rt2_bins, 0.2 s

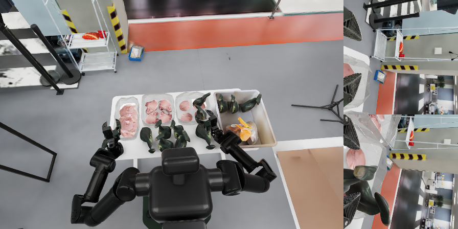R 538 -212 194, 92 30 -26, 34 -94 9, 72. L 455 422 282, 93 25 -27, 26 -97 -1, 57. Camera -132 31 1374, 49 -2 -87, -5 -100 -1

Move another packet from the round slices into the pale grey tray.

0 144 132 123 128 128 128 60 128 128 128 128 128 128 98
